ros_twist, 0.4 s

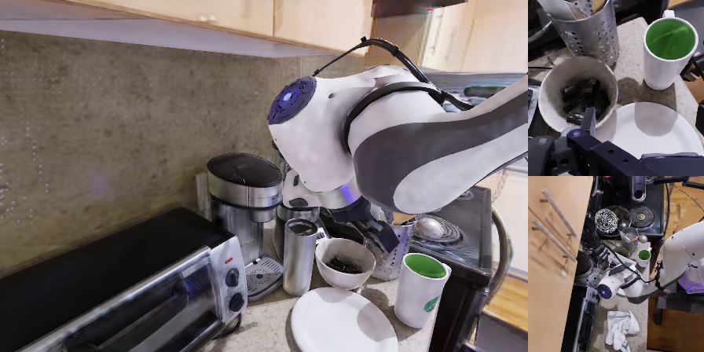R 424 28 238, -12 -63 -77, -94 33 -13, 87. Camera 281 488 524, 63 -69 -36, -74 -68 1

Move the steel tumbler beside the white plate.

twist: {linear: {x: 0.089, y: 0.036, z: -0.104}, angular: {x: -0.56, y: -0.02, z: 1.65}}
gripper: {position: 0.087}
